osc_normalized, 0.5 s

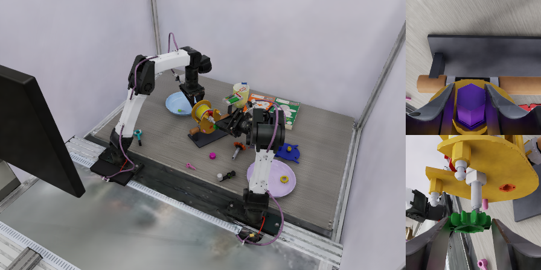R 279 -38 146, 26 96 -13, 46 -24 -86, 40. L 364 128 132, 1 4 -100, 87 -49 -1, 24. Camera -623 -412 1006, 65 33 -69, 45 -89 0

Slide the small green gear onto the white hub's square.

[0.034, 0.063, 0.002, 0.000, 0.000, 0.000, 1.00, -0.002, 0.005, -0.002, 0.007, -0.002, 0.005, 1.00]
